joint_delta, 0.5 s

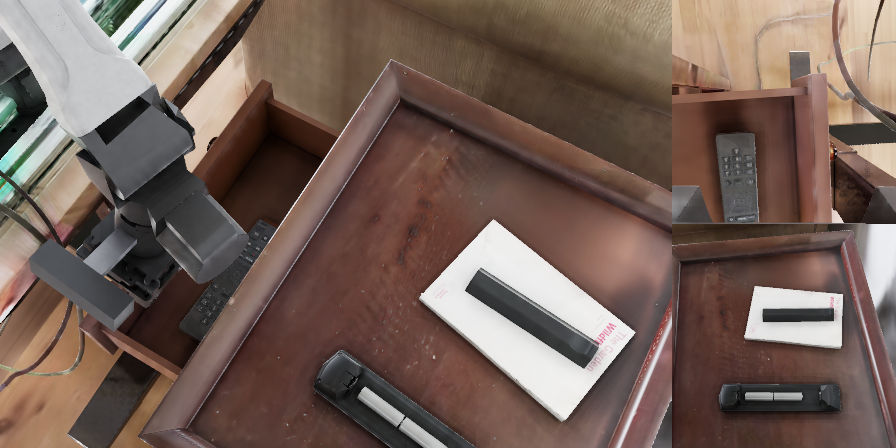R joints -14 99 48 -43 15 78, 227 -59 268, -14 -24 -96, -99 3 13, 35. Camera 540 -226 1025, -22 34 -92, 85 53 0

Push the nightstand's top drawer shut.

R354657633336502350472
